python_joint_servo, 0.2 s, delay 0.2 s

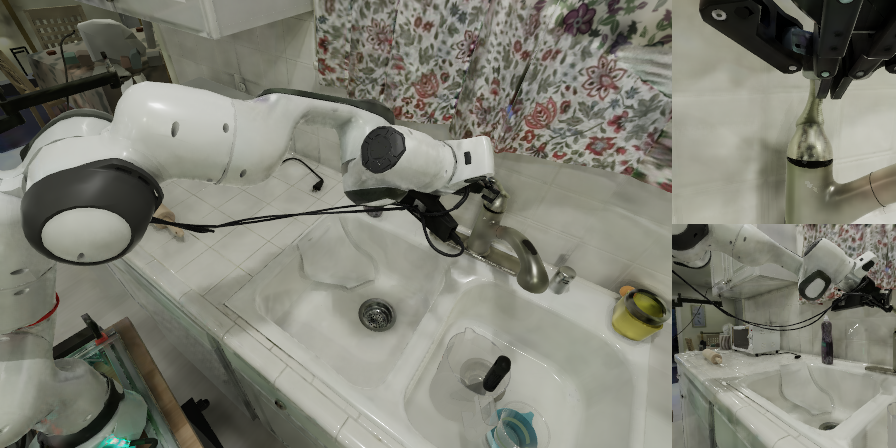R joints -20 28 0 -90 43 175 -46, 803 -329 251, 82 -23 -52, -26 -97 2, 7. Camera 187 -490 687, 51 50 -70, 70 -72 0
arm.servo_j([-0.345, 0.497, 0.006, -1.573, 0.745, 3.061, -0.795])
arm.gripper.move(0.007)

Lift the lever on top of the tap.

arm.servo_j([-0.325, 0.536, -0.029, -1.497, 0.719, 3.008, -0.742])
arm.gripper.move(0.005)
